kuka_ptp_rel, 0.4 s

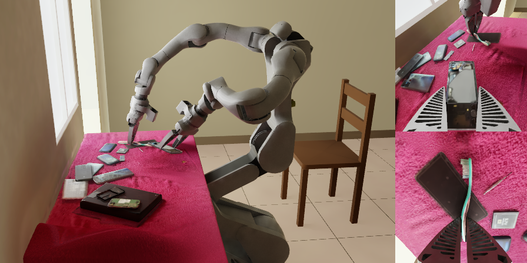R joints 18 -24 -146 -62 -7 26 35, 658 -262 20, 27 -9 -96, 34 94 0, 9. L joints 27 60 75 -140 -89 53 44, 480 19 101, 56 -36 -75, -74 -62 -26, 70. Camera 541 1783 808, -10 -93 -34, -99 11 0

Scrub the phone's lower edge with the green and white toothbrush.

R: PTP_REL {A1 1.72, A2 -0.89, A3 -0.08, A4 -2.25, A5 0.22, A6 -0.36, A7 0.73}
R: GRIP(0.0)
L: GRIP(29.4)
